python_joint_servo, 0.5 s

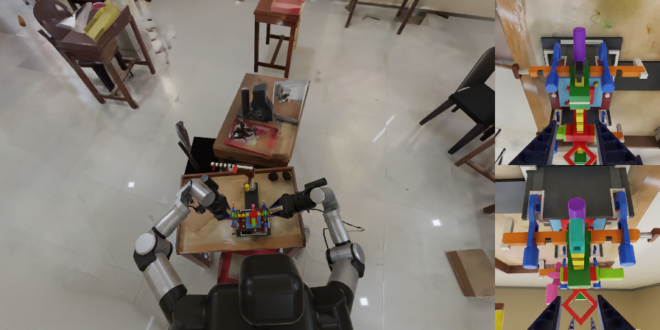R joints -45 -39 13 -75 -90 86 19, 430 -99 192, 1 70 -71, -100 1 -1, 32. L joints -70 55 -48 -86 93 84 -45, 426 118 216, -1 -29 -96, 100 1 -2, 35. Camera 51 19 1338, 50 -1 -87, -4 -100 -2
right.servo_j([-0.792, -0.679, 0.231, -1.302, -1.571, 1.508, 0.331])
right.gripper.move(0.032)
left.servo_j([-1.224, 0.961, -0.844, -1.502, 1.620, 1.467, -0.790])
left.gripper.move(0.035)

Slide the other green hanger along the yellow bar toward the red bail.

left.servo_j([-1.246, 0.939, -0.868, -1.495, 1.587, 1.470, -0.788])
left.gripper.move(0.036)
